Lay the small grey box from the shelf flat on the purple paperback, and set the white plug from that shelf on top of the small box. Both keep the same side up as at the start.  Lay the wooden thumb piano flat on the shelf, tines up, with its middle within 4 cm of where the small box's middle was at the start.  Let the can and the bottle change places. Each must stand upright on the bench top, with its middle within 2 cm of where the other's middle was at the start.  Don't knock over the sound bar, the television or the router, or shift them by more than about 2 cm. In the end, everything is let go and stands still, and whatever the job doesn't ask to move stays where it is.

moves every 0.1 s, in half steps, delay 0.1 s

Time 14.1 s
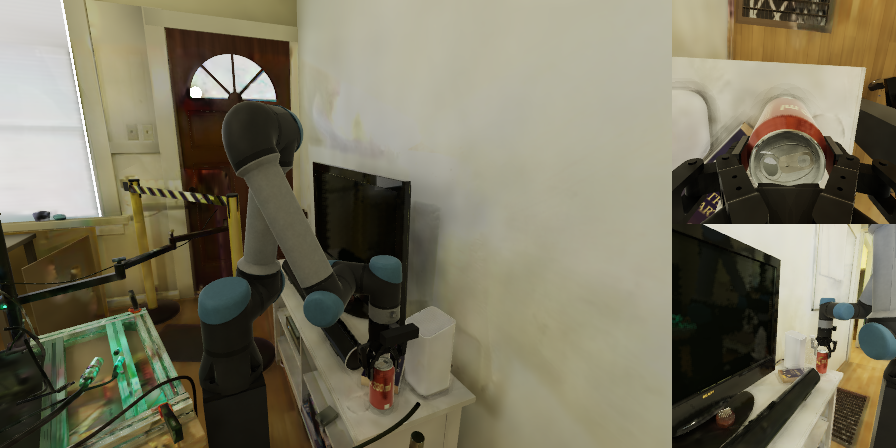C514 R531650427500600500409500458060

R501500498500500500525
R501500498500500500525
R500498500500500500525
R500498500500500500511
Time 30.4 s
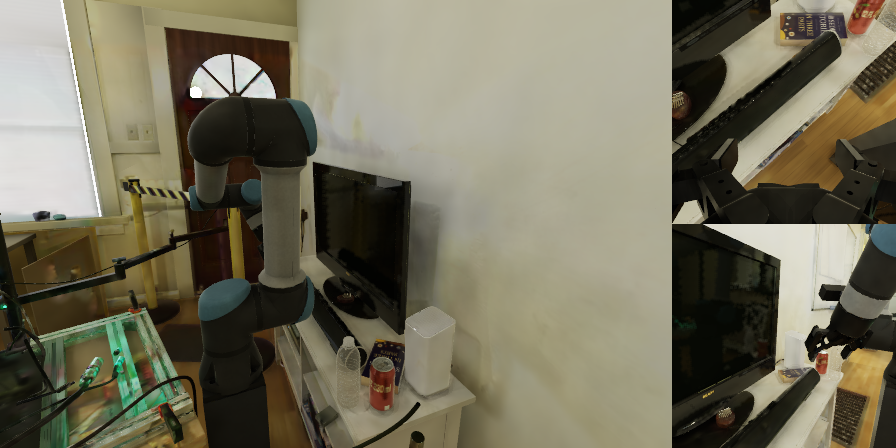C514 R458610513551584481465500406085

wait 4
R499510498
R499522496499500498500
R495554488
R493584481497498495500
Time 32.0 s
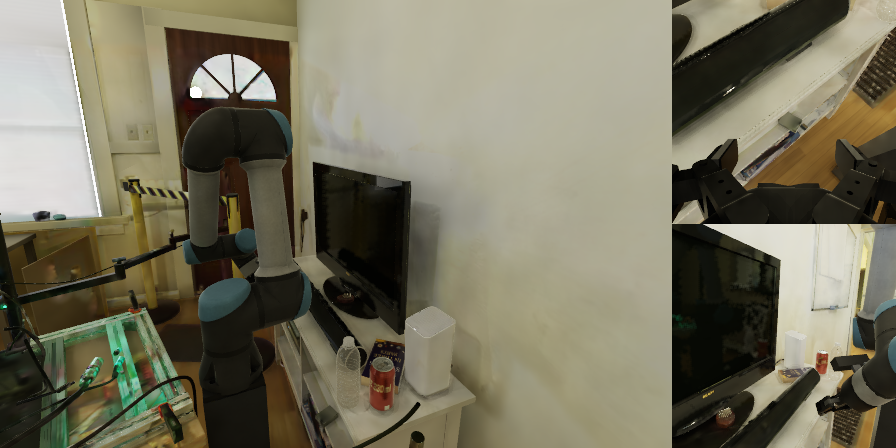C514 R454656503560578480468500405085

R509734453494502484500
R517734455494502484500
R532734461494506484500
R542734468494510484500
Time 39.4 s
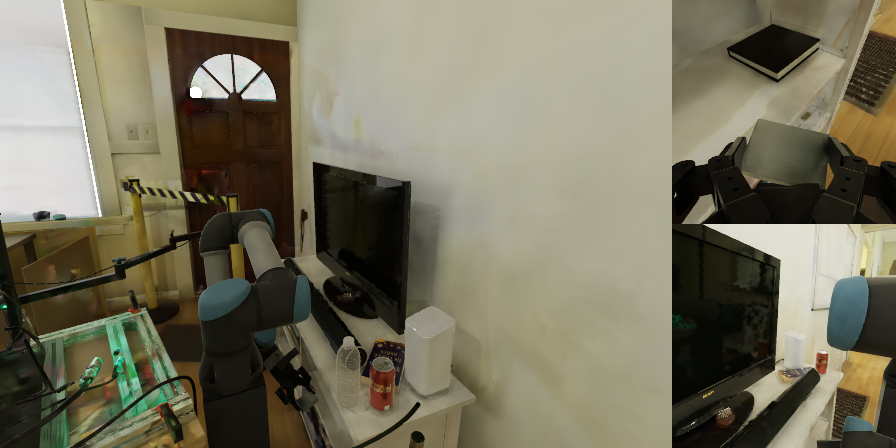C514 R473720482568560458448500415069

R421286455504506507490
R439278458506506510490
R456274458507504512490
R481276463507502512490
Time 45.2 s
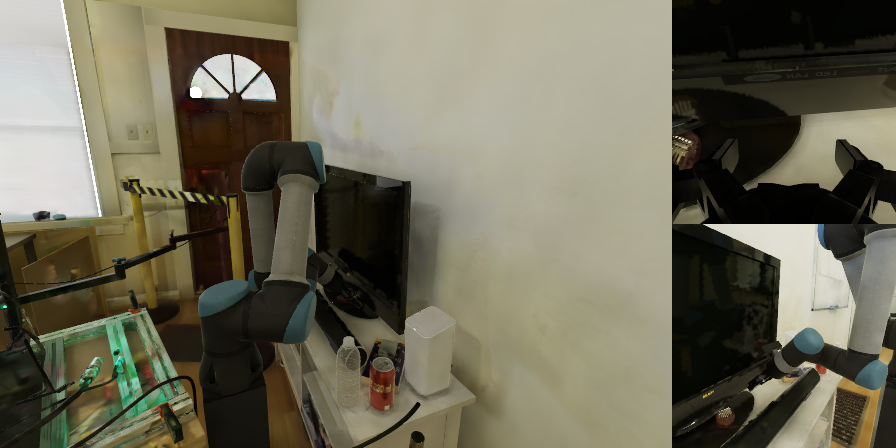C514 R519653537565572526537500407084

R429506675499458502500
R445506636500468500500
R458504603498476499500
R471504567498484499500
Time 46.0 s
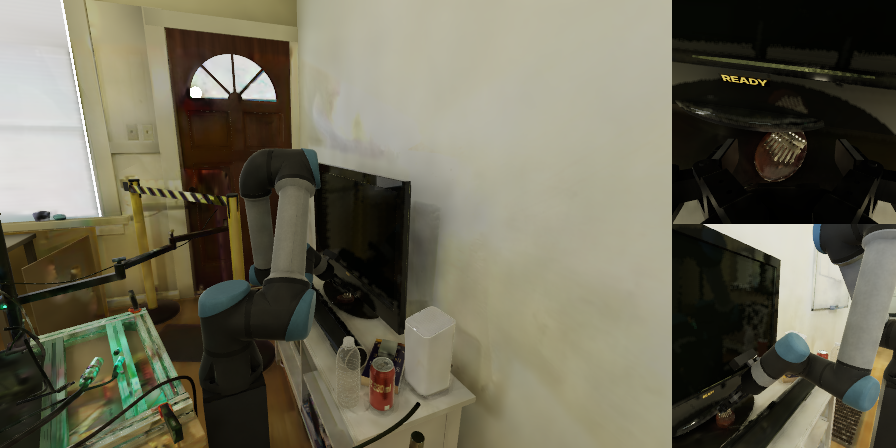C514 R510654561558572538555500416084

R495502505
R495502503
hold
hold
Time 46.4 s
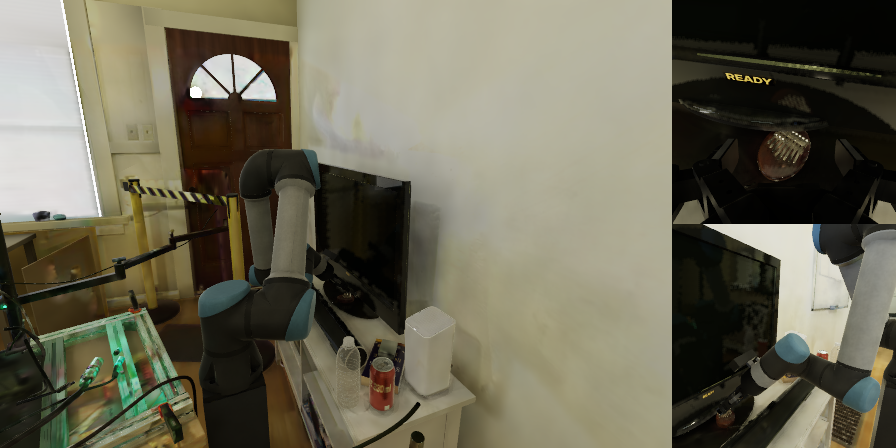C514 R509654561558572538555500417084

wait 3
R504508501498500501500
R506516502
R510536507497500503500
R516556509496500505500
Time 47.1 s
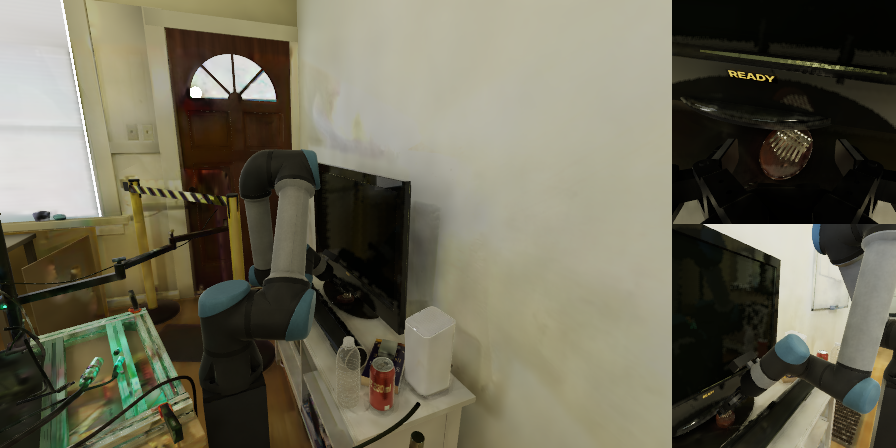C514 R509655562557572538556500417084

R521568512496500505500
R525574513
R525564513
R522554510
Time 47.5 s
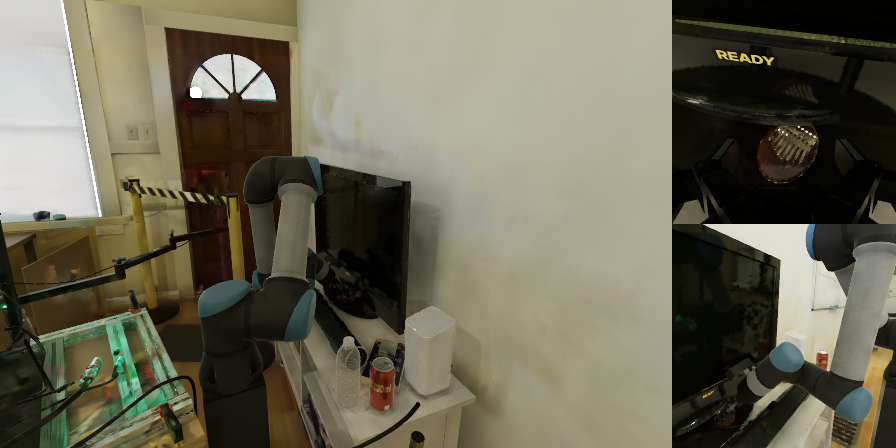C514 R511662563556574538556500417084

R517536507
R513524504
R510512501
R506506500
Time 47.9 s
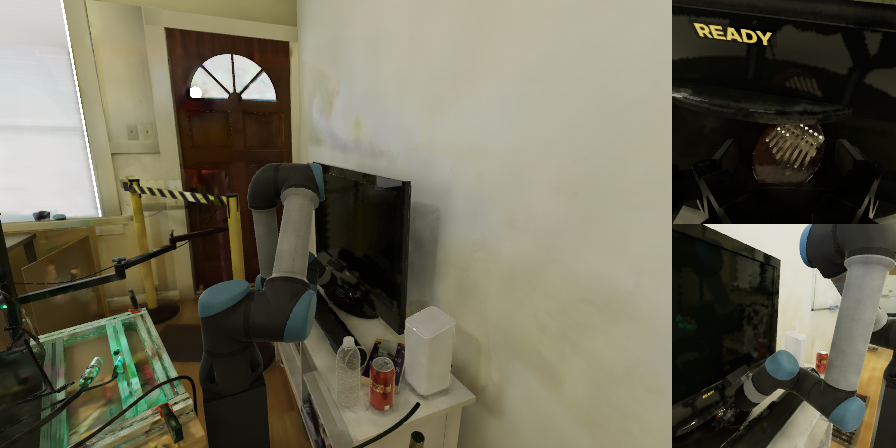C514 R513668565556574537556500417084

R506502500
R504502499
R504500499
R504500499
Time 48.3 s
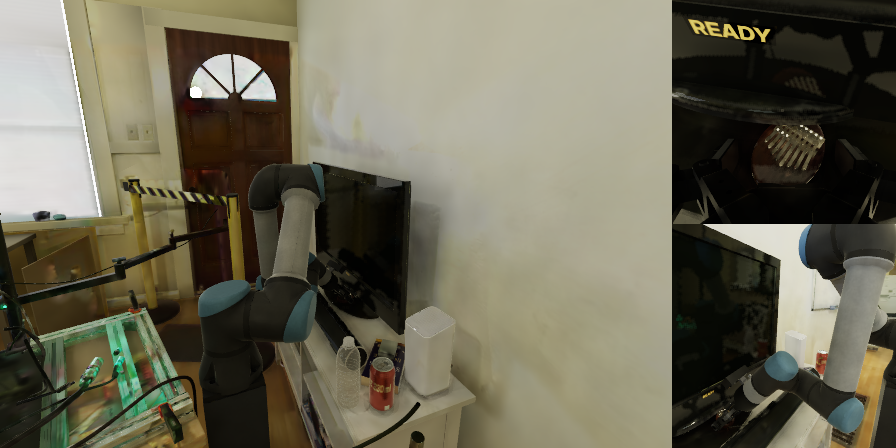C514 R513668565556574537556500417084

hold
hold
hold
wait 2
R498500499500500500460
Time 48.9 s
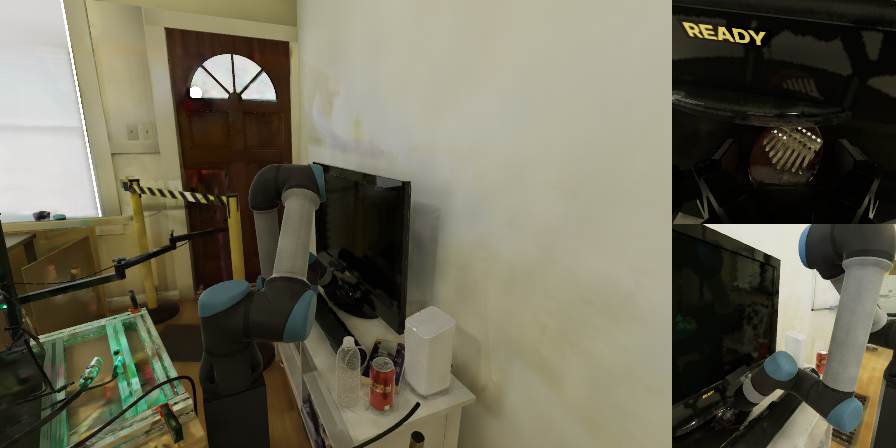C514 R514668565556574537556500417084

R498500499500500500460
R498500499500500500460
hold
R498500499500500500460
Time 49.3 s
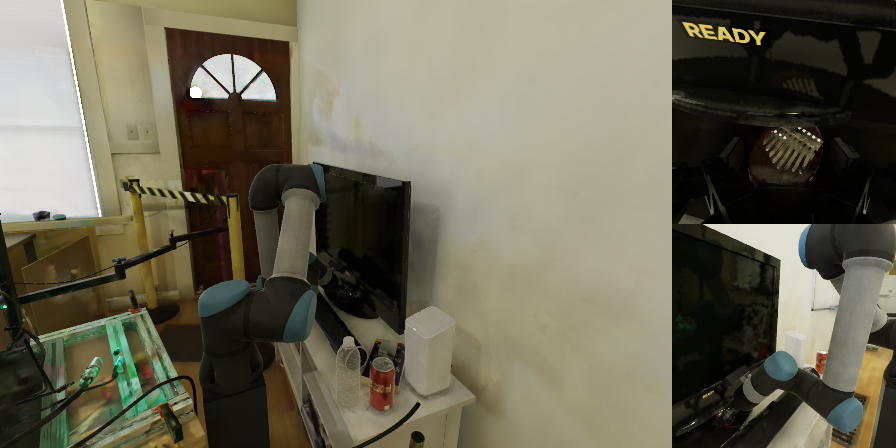C514 R514668565556574537556500417062

R498498499500500500460
R495494495498500501460
R495494496499500502460
R495494496500500500460
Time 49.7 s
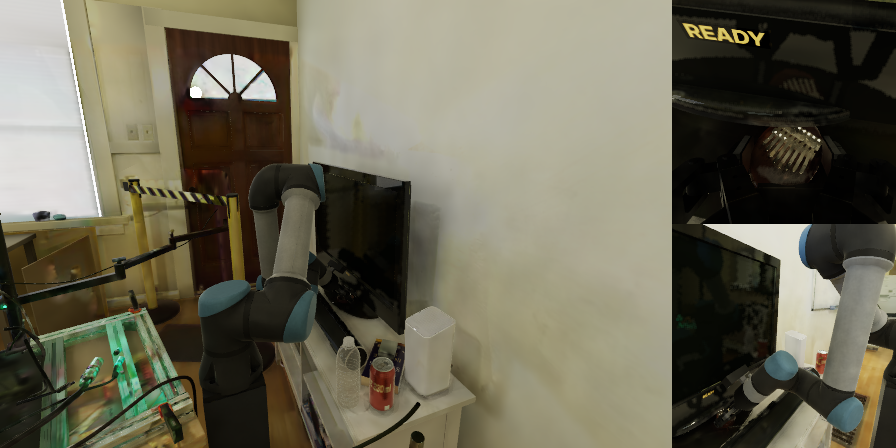C514 R513668564556574537555500417058

R496494499
R496494499
R498494501
R498494501
R498494501
R498494501
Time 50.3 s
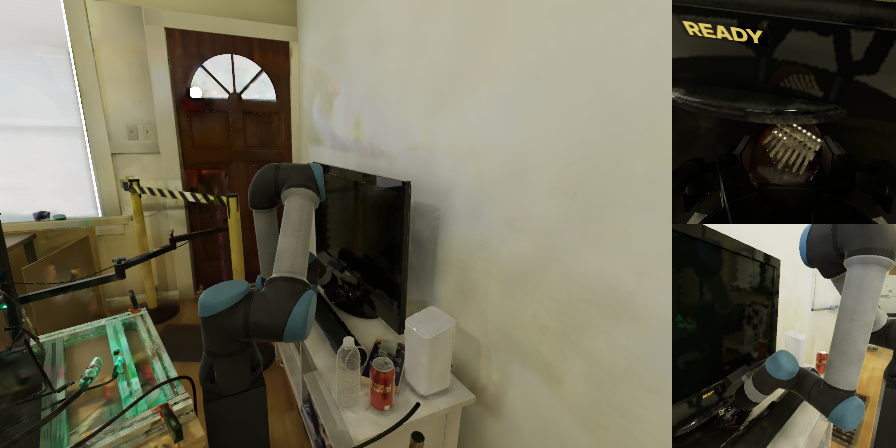C514 R513668564556574537555500417058

R499496502
hold
hold
hold
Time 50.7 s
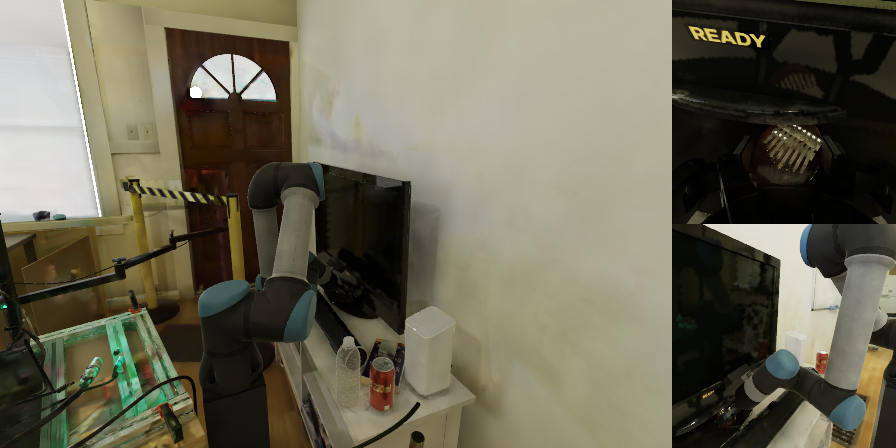C514 R513667564556574537556500417058

hold
R494500498496500505490
R487498494493500509490
R471494485486500519490
R458490478482500528490
R456468471481504530490
R462448466482508528490
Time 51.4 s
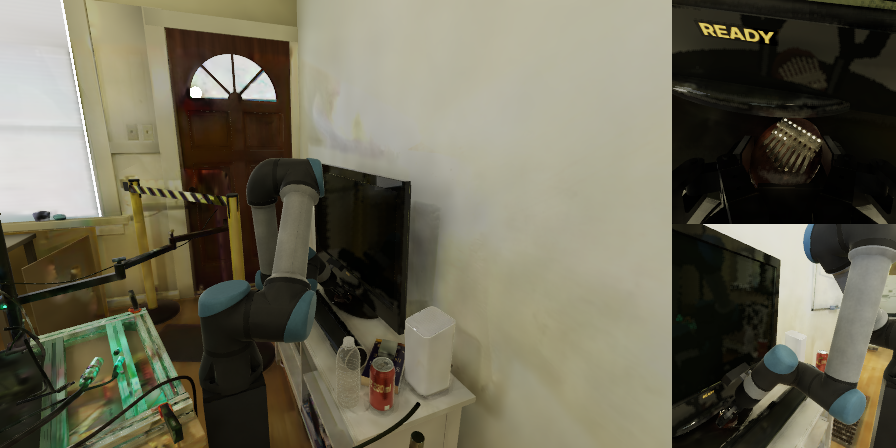C514 R510666563551579534556500417058

R464412457485518525490
R467382447486524521490
R460370435489530518490
R452368428492532514490
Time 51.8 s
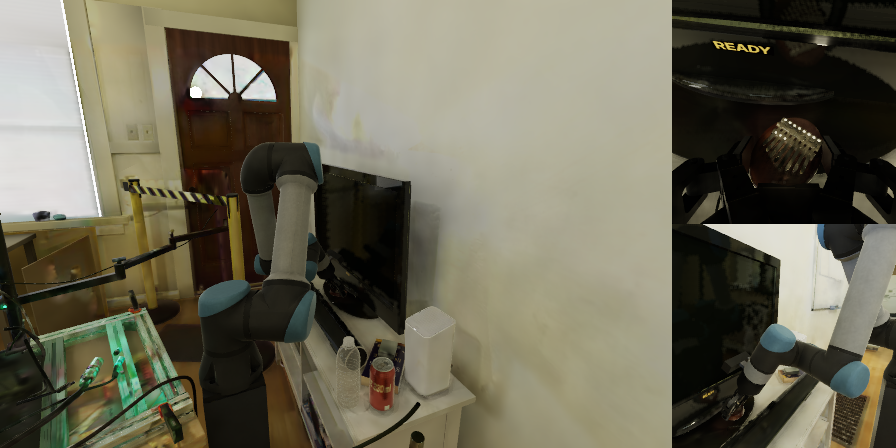C514 R505654558543587525549500413058

R436384419493534510490
R423402414495534509490
R406430407496534505490
R395452402498534501490
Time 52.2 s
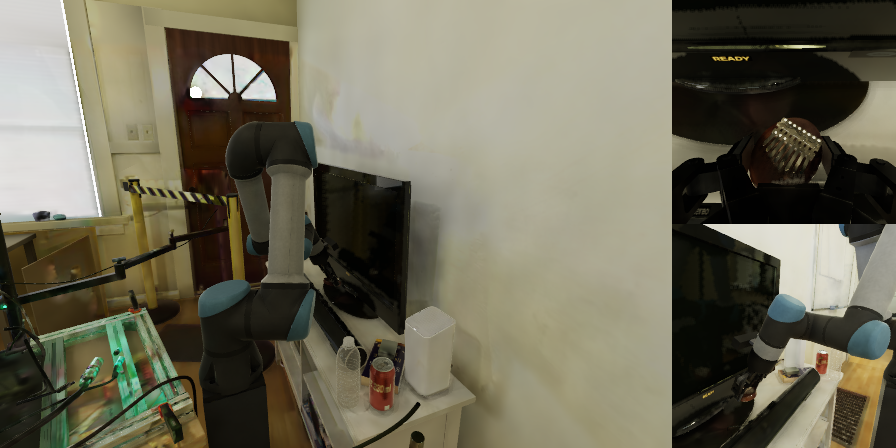C514 R497640549542589517537500407058

R375486390499534498490
R361512382500536494490
R349546372501538490490
R343570366502540486490
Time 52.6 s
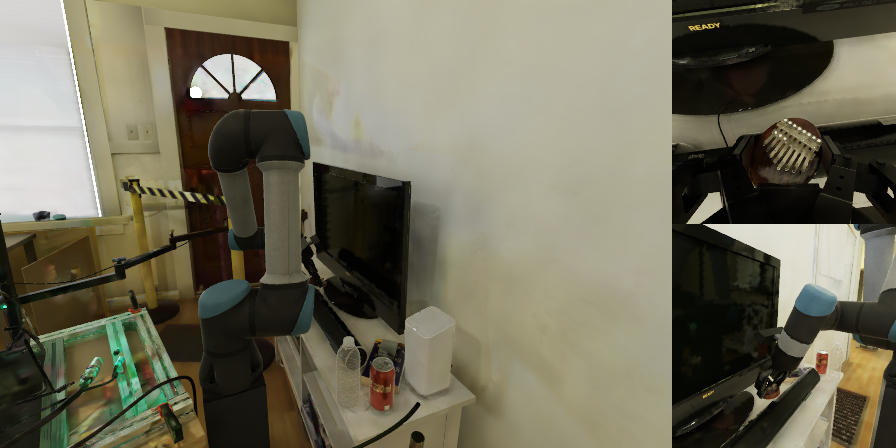C514 R481639536545589510522500403058

R352600369502542486490
R362622371502542484490
R384644382501542484490
R403662389499542483490
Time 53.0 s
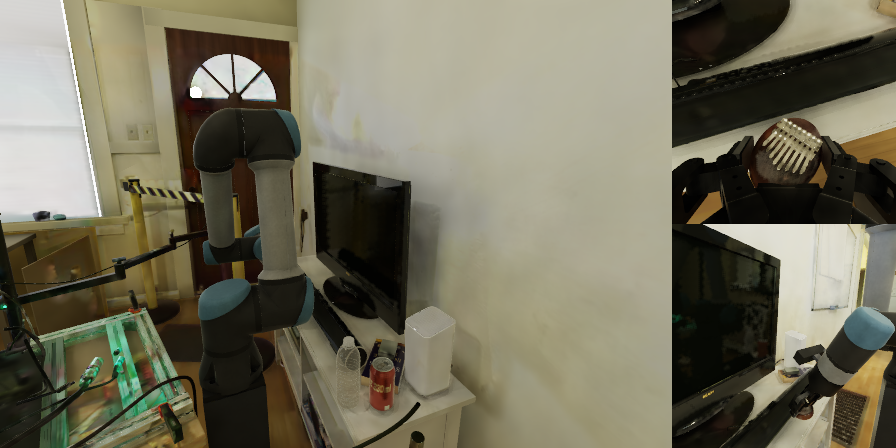C514 R462651521550586503505500400058

R431678399499538483490
R452688405497536480490
R481700413498532479490
R504708420496530478490
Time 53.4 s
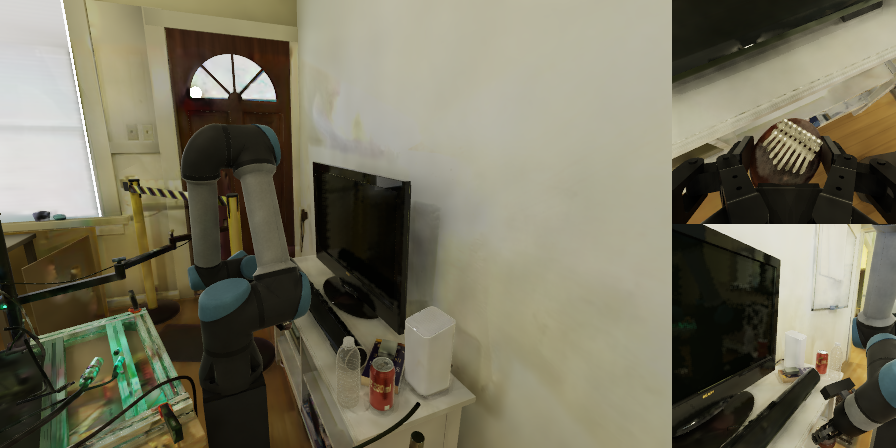C514 R454670511555583495491500400058

R531716428494526476490
R550722435495522474490
R571724441493518473490
R585724443493516473490
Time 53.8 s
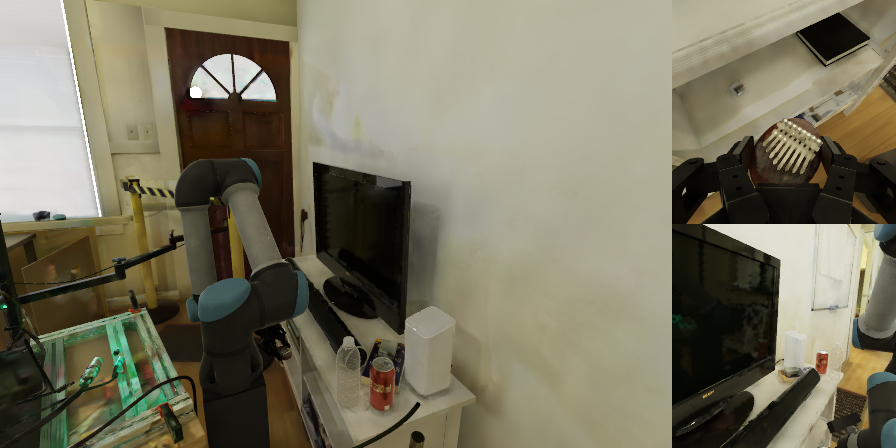C514 R456695503562577487480500402058

R605714447494514477490
R619704448495514482490
R630674452496512491490
R637646456499510498490
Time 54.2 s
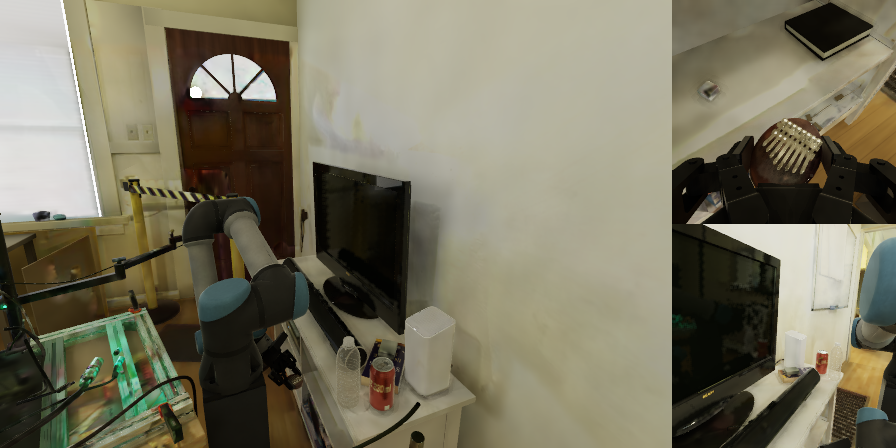C514 R469723497569570481473500404058

R644610460500506506490
R652582462502504513490
R646564462502502513490
R640554461503502511490
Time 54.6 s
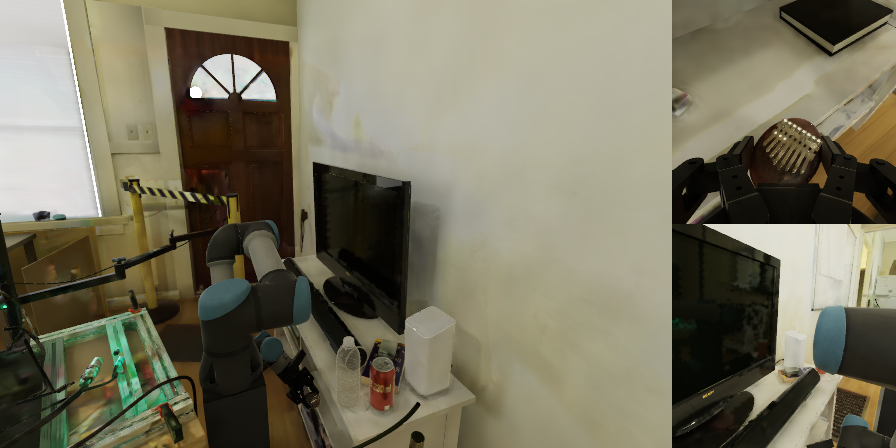C514 R486736493566572480471500404057

R610546465500502506490
R583540470
R552528477
R532520484
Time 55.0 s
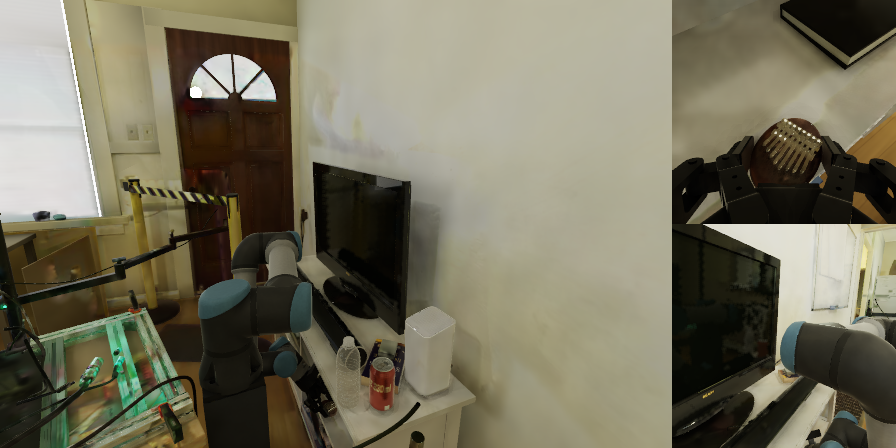C514 R498741490564574480470500405057

R516512488
R509508490
R505506491500500500522
R504504493500500500522
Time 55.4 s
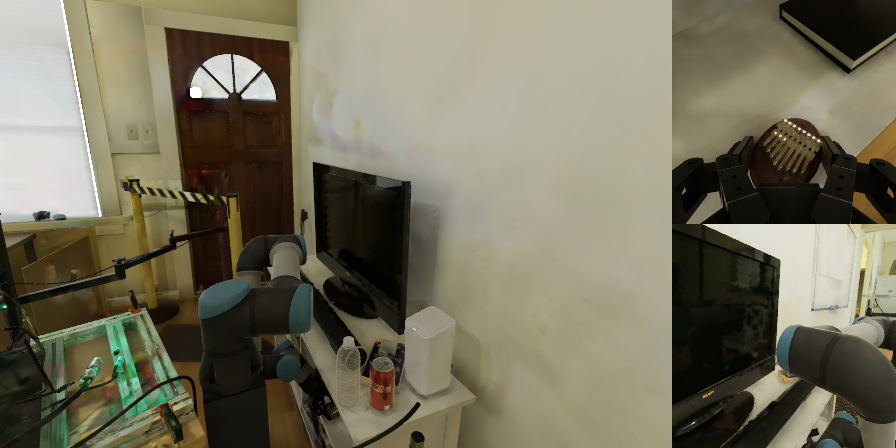C514 R500742490564574480470500405057

R504504493500500500522
R502502494500500500522
R501502496500500500522
R500500500500500500509
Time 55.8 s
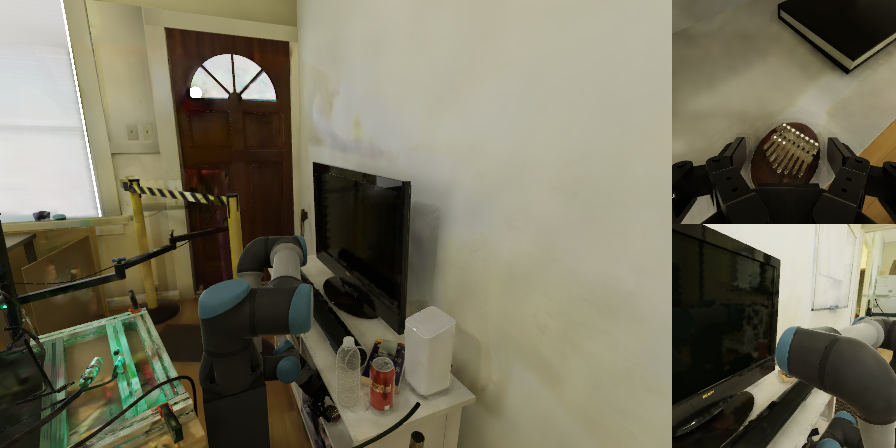C514 R501743489564574480470500405079

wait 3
R488494505
R479490509
R455478518500498500479
R434466529500494500479
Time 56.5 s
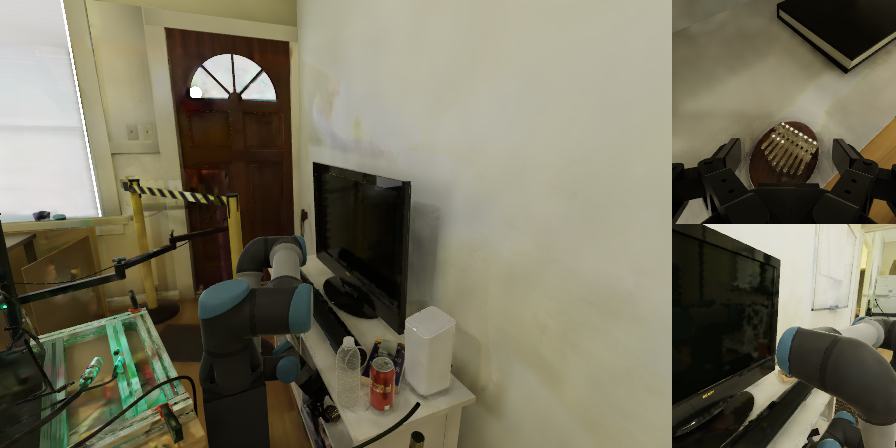C514 R499742489564574480470500405079

R442462544499482498479
R455462556498470493490
R481464574499448489487
R503464590499430487500
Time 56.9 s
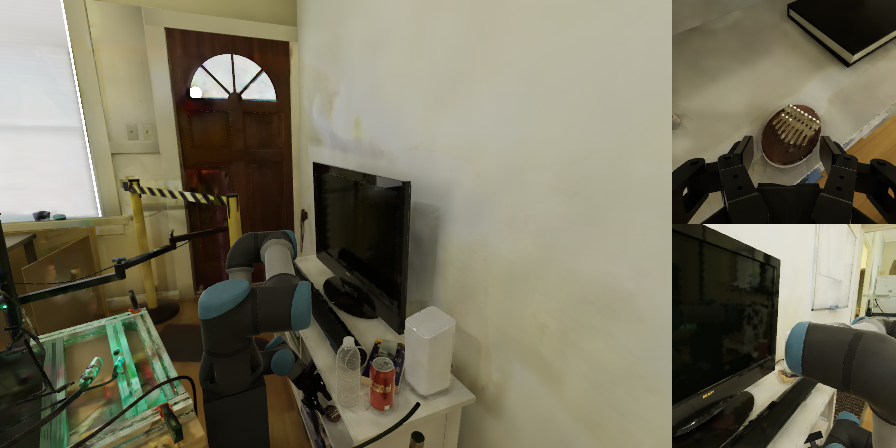C514 R493738494566573485478500402058

R517470601500414485500
R527476601501406484500
R530486594501406484500
R530494583502410484500
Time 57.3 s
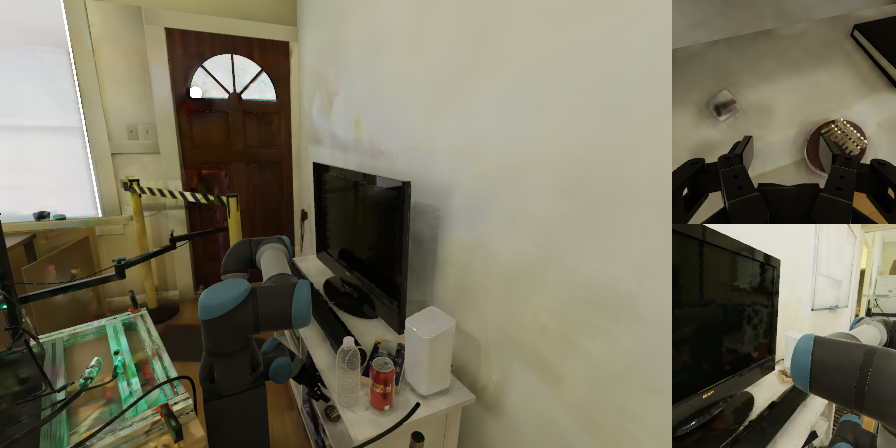C514 R495735507571570510514500401058

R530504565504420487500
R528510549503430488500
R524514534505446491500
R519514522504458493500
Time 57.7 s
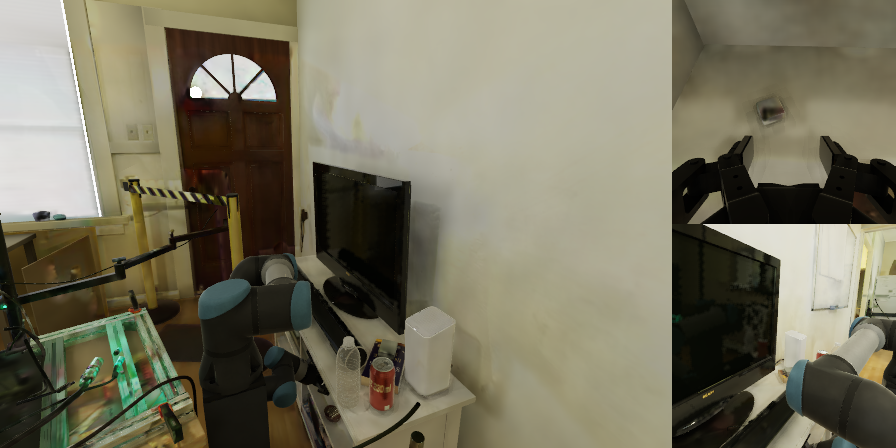C514 R499736515567566534545500411058

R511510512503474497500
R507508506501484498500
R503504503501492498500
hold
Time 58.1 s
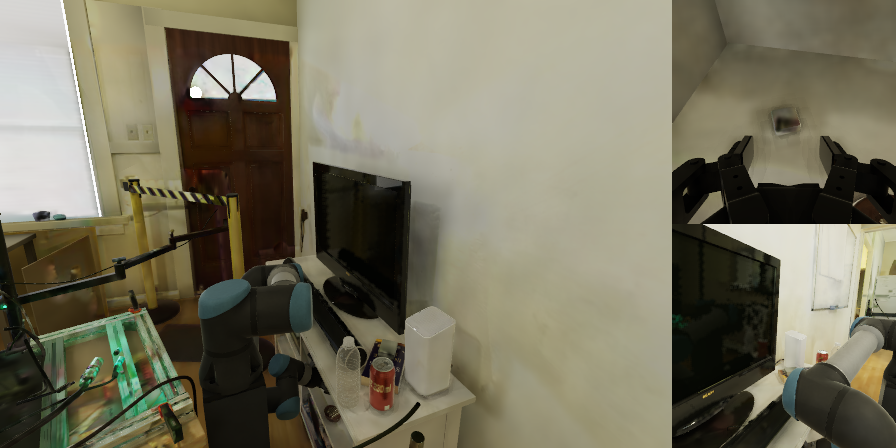C514 R500737516564564542555500416058

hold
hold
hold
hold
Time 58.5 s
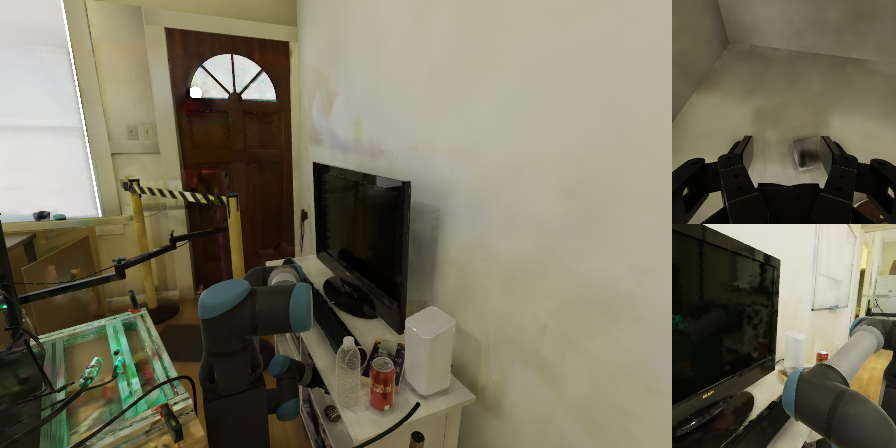C514 R500737516564564542555500417058

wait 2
R502500494499504504500
R503502488496506507500
R509504476492514512500
R514504466489518518500
R522516473491518516500
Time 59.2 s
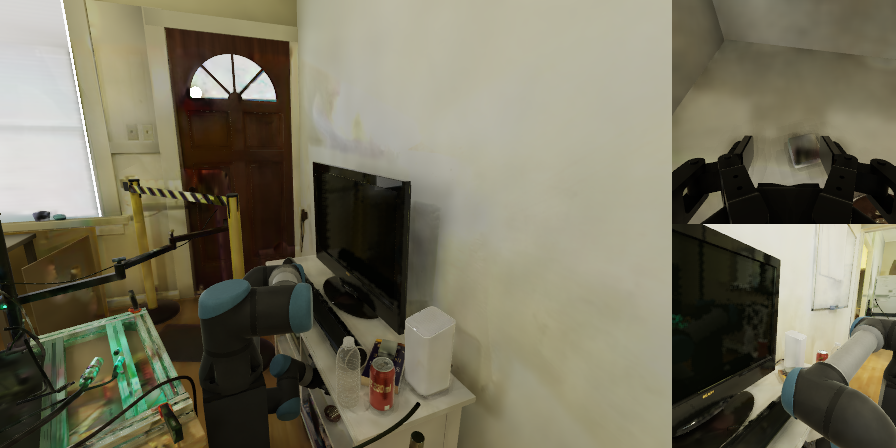C514 R501738514563567539552500415058

R528526481492516514500
R529530494495512509500
R528532504496508505500
R519524507
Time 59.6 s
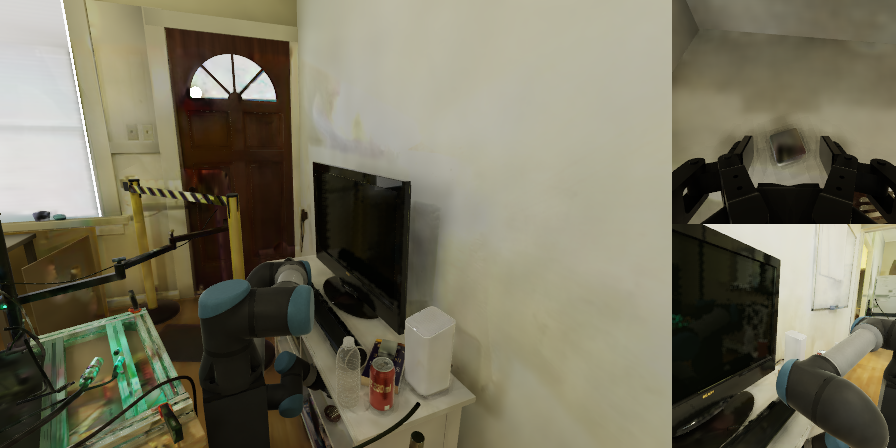C514 R504741512562571533547500412058

R512516508
R507508506
R503504503
hold
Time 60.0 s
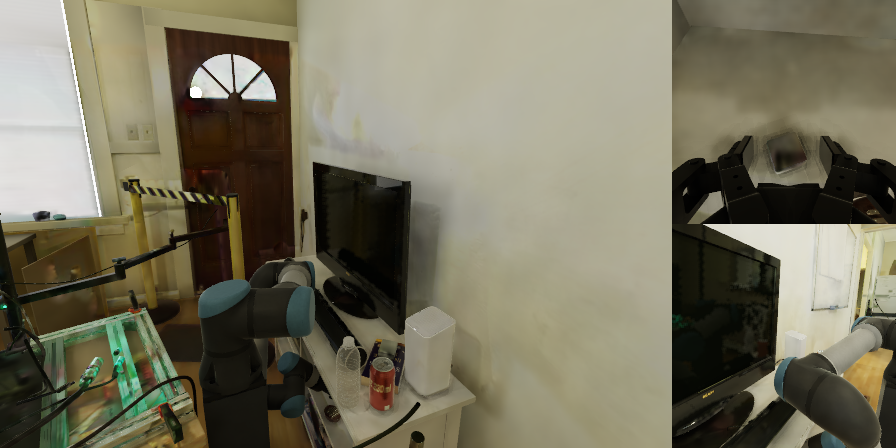C514 R506743513562572532546500411058

hold
hold
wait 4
R499498502502500501460
R499498502502500501460
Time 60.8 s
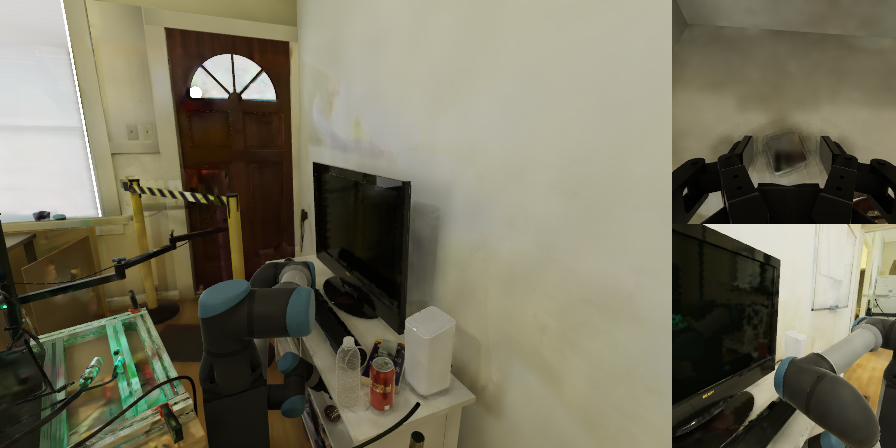C514 R506743513562572531546499411058

R500498500502500501460
hold
R500500500500500500460
R500500500500500500464
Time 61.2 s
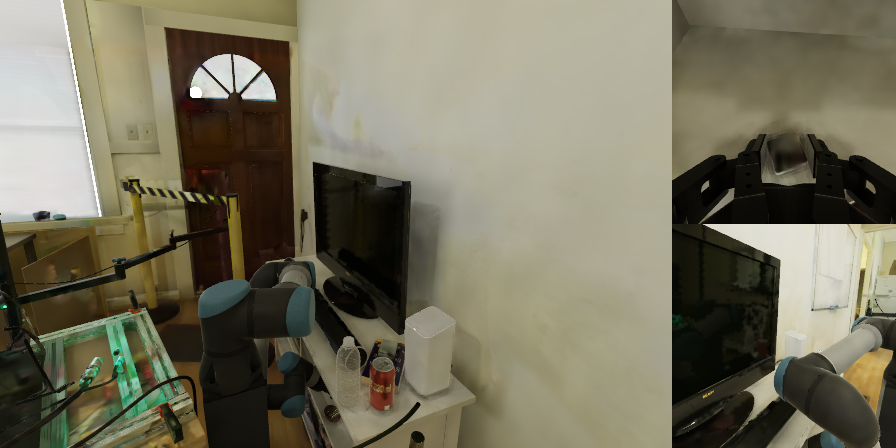C514 R506743513562572532546500411035

R493492496501500496466
R486486492502500494466
R467472493506506487466
R447462495507512481490
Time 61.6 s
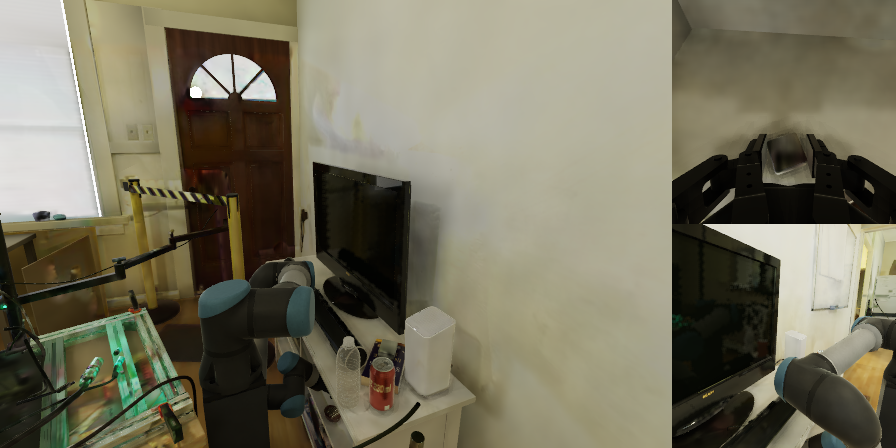C514 R505742513563571532546500411034

R431458503508522477490
R418454510509528476490
R414454517510532474490
R415452522510532474490
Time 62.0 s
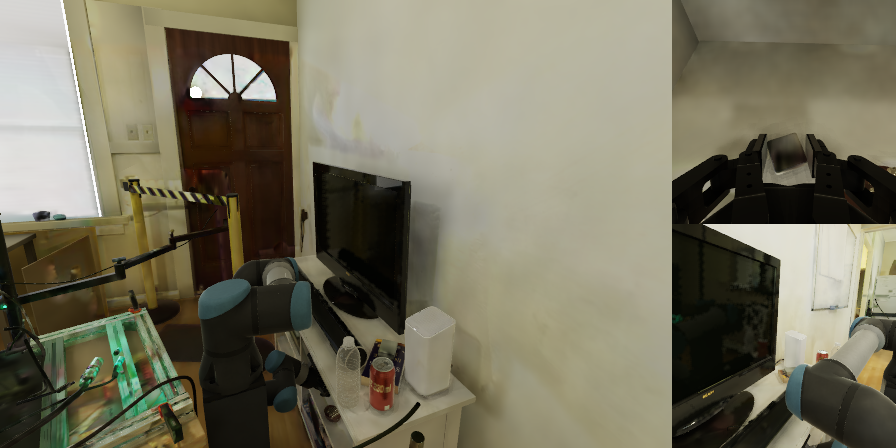C514 R497737513572564528536499407034

R417452520509532476490
R420450517507532477490
R421446513506532479490
R420444511504534478490
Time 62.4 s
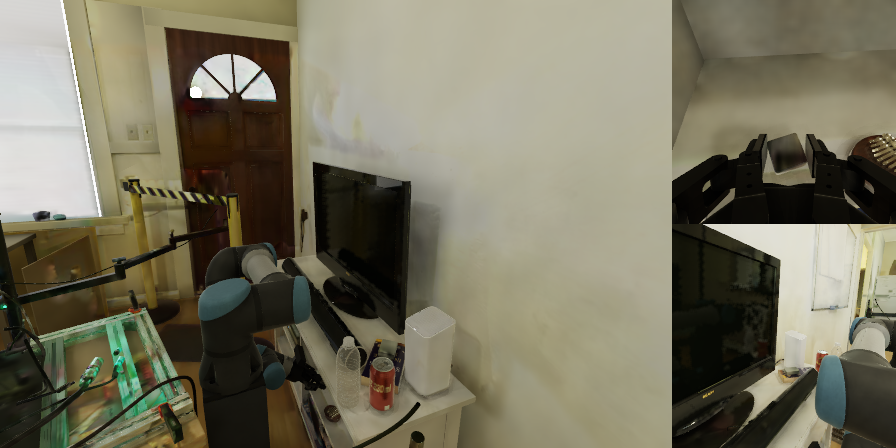C514 R487732516581556519523500403034

R417436506504536480490
R414430503503538482490
R414422496502538486490
R413416490501538490490
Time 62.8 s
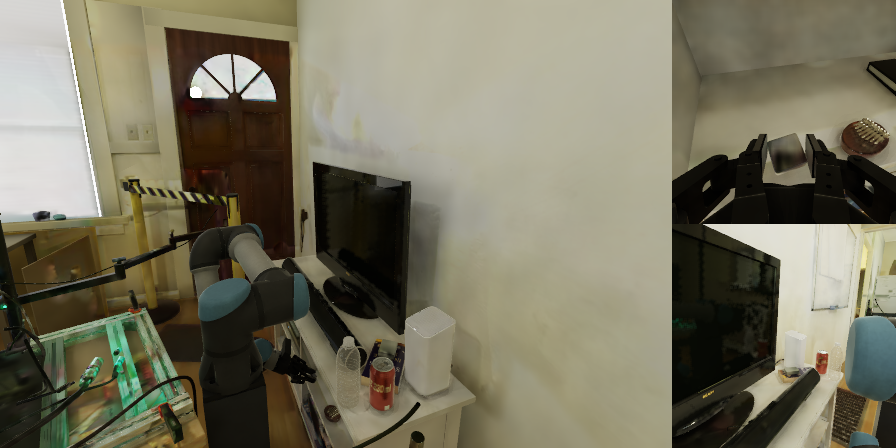C514 R477725516587550506508500400034

R412400479501542496490
R409388468500544500490
R414372451502544509490
R418360437503544518490
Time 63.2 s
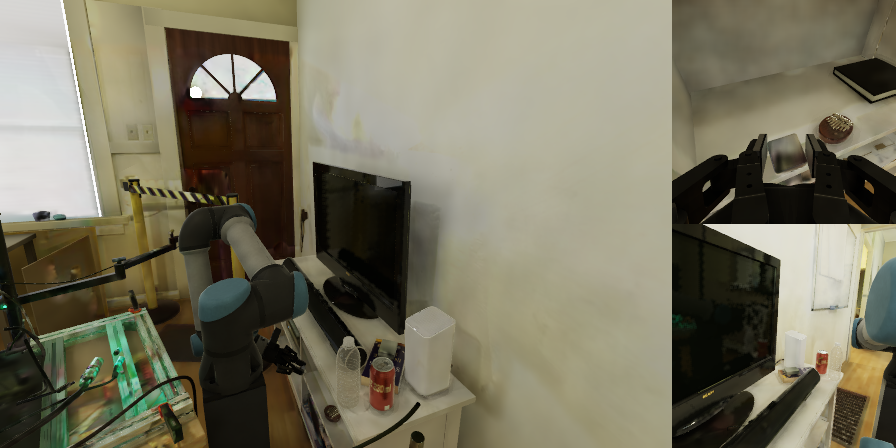C514 R467713514587549491490500401034

R431344420505542526490
R443334407507542533490
R465328403509536536490
R482328403511532534490
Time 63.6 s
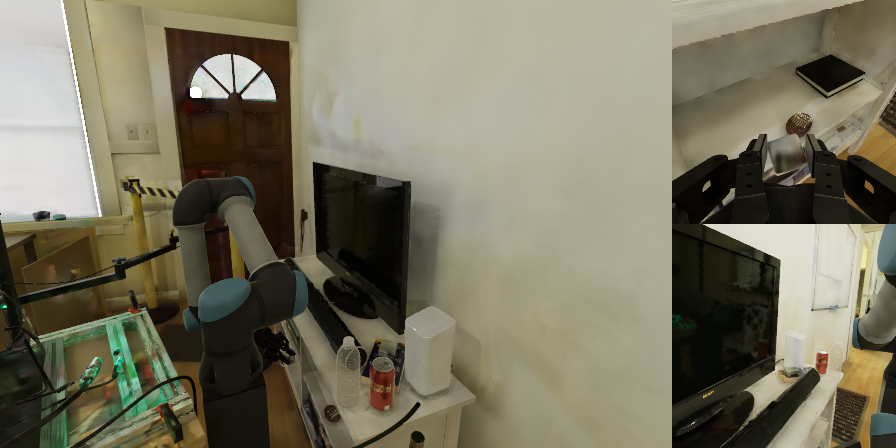C514 R459694505578559477472500404034

R512328408512526532490
R537328413511522528490
R570332422510514524490
R595338429507510521490
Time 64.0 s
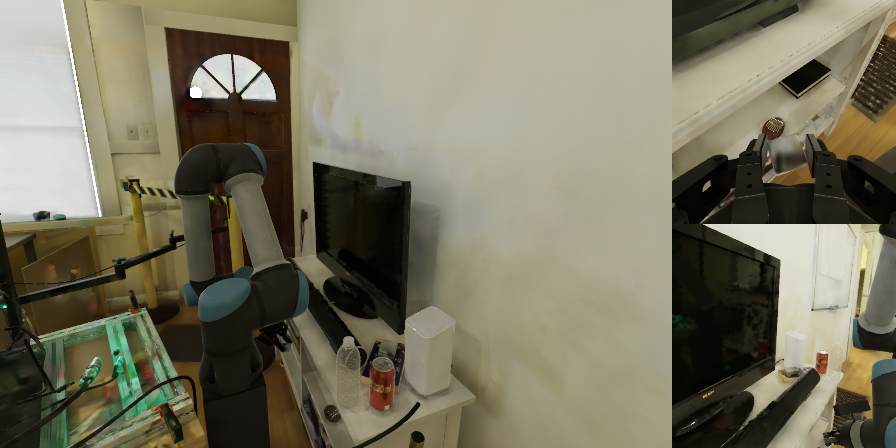C514 R460673494566570473462500408034

R624344436506504516490
R648348440505502512490
R671358440504502507490
R687368441503504505490
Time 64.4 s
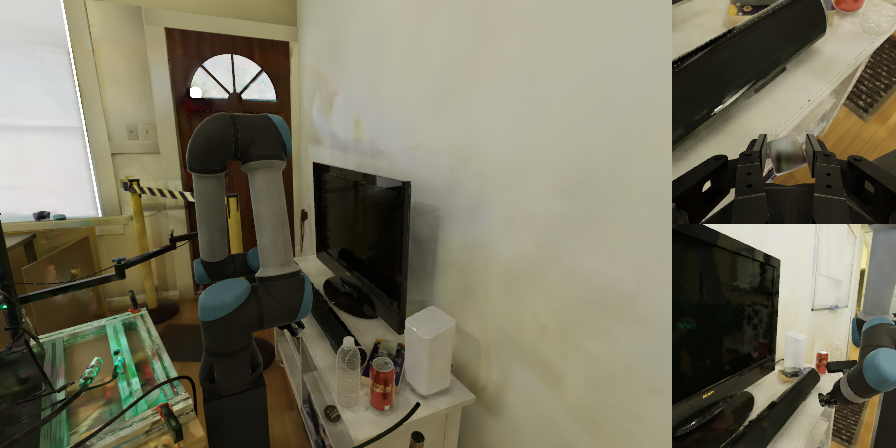C514 R475654487561575473460500408034

R699392442499508502490
R708412443499514498490
R716446443497518495490
R722472444498522493490
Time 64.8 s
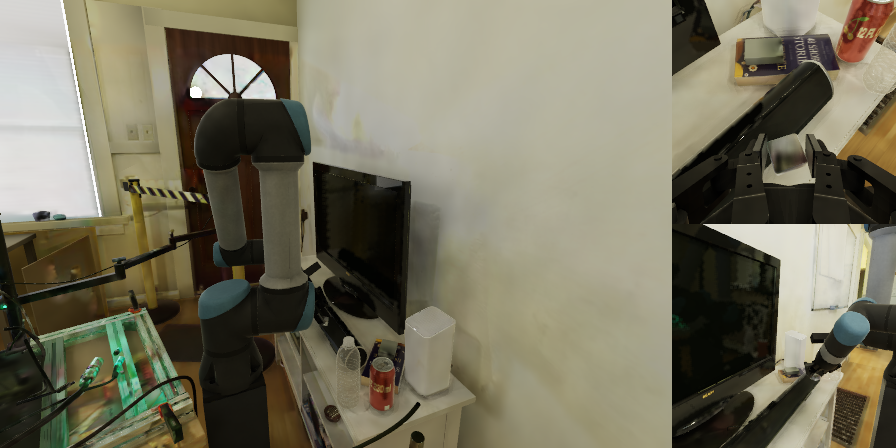C514 R499642481559575471456500410034

R721504446496526493490
R721530446496528493490
R702548449495528495490
R680558453495526495490
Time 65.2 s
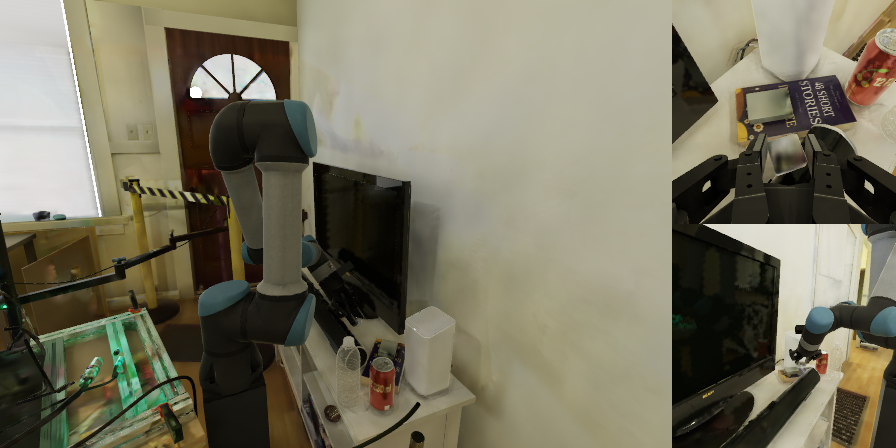C514 R525642475557574464447500415034

R640572461497520497490
R604582469497514497490
R567576477499510498490
R539568486
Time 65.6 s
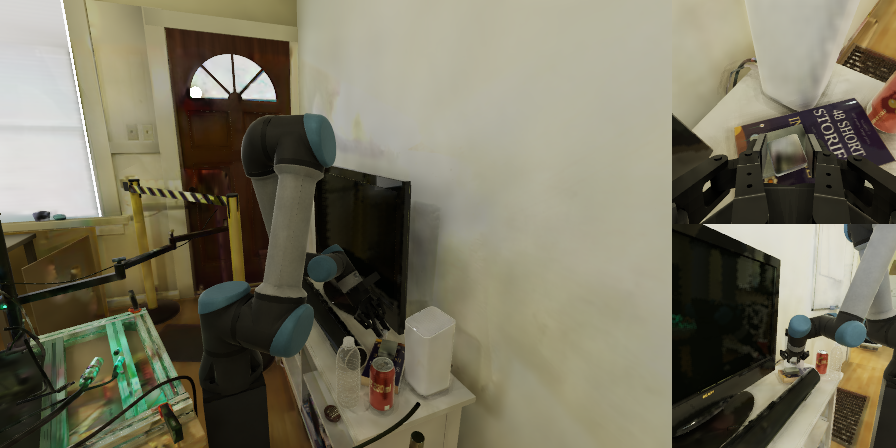C514 R540650471555572459441500419034

R521548491
R512530495
R507516498
R502508499
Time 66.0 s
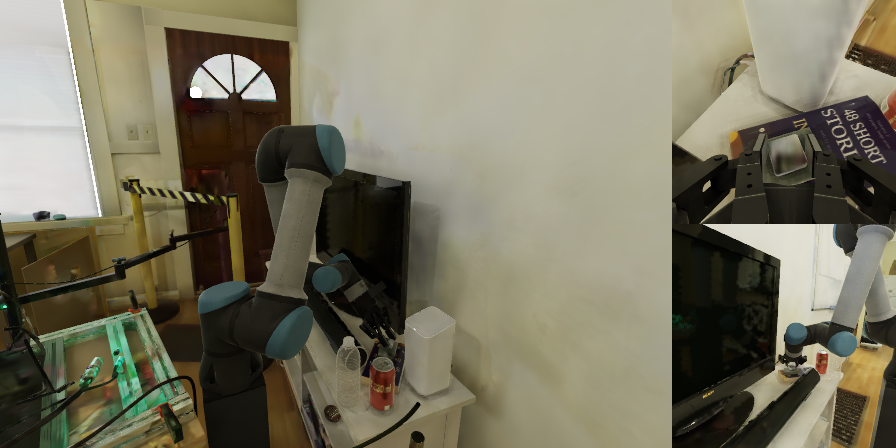C514 R544656470555572458439500421034

R502504501
hold
hold
hold
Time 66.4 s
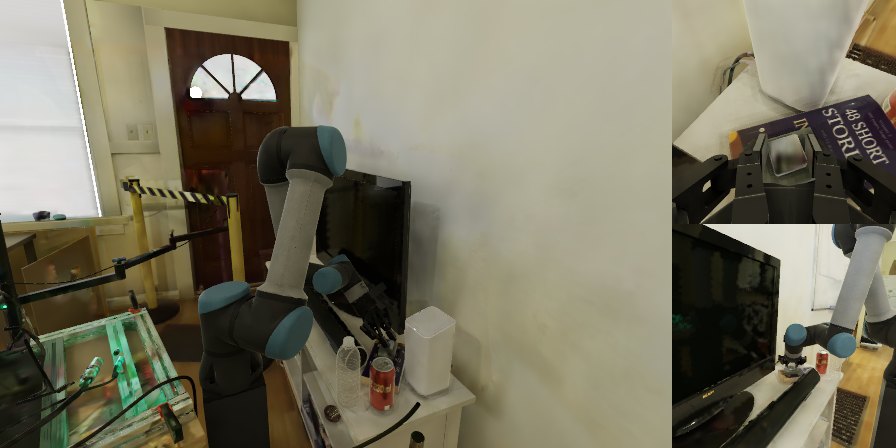C514 R544657470555572458439500421034

hold
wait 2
R498500499500500500519
R498500499500500500519
R498500499500500500519
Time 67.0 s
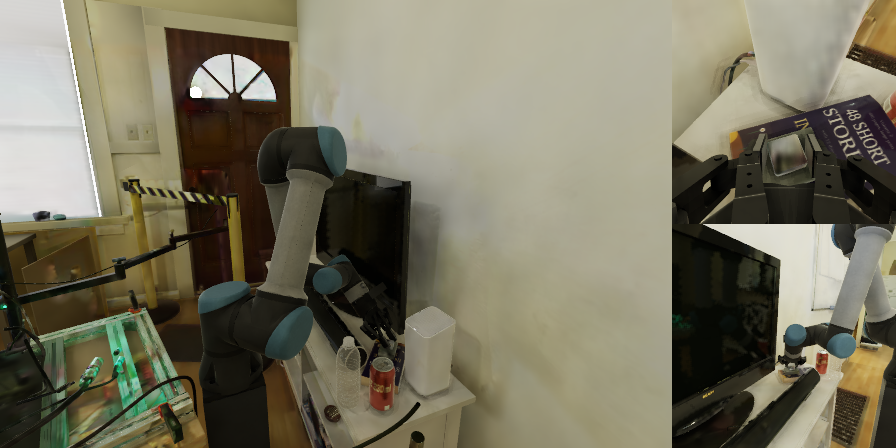C514 R544657470555572458439500421034

R499500498500500500519
R498492499500498500519
R496484501500498500505
R490460507
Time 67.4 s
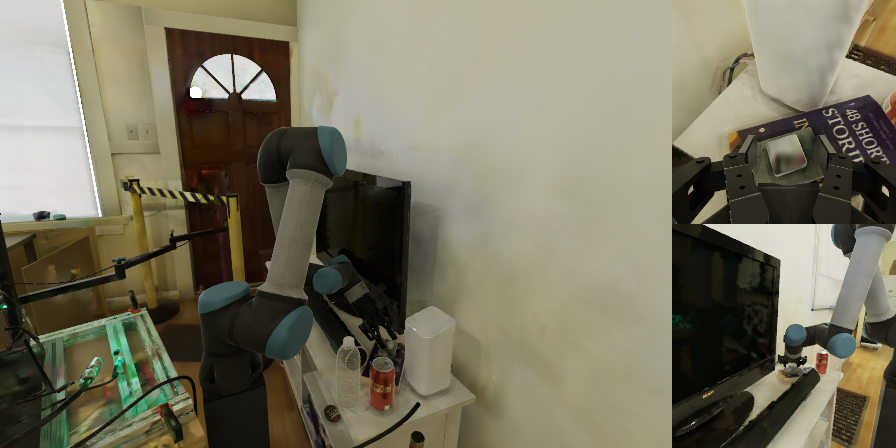C514 R544656470555572458439500421052

R484438514
R470412525
R460390532
R455386535
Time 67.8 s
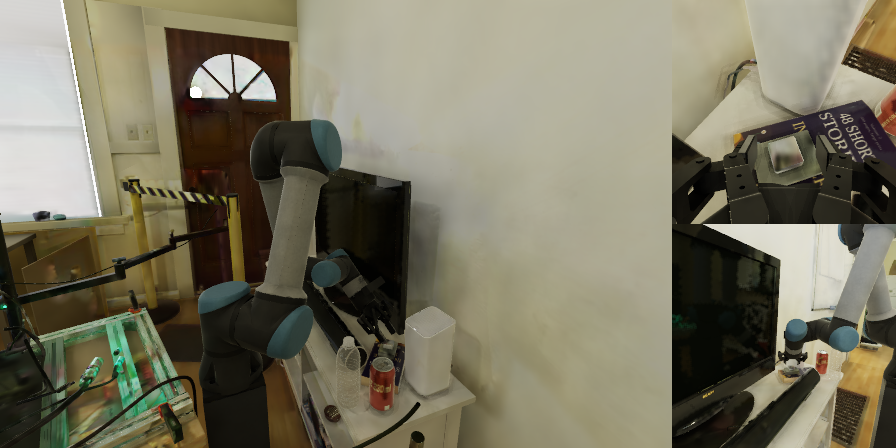C514 R542649472555572458439500420052

R454388537
R462410531
R470430525
R481454517
